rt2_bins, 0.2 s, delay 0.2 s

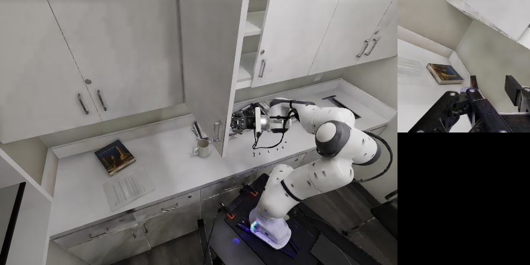R 436 -133 405, 71 71 -4, 61 -58 53, 41. Camera -100 558 1185, 53 -47 -71, -67 -75 0

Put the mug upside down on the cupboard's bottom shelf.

0 137 132 106 141 130 113 138
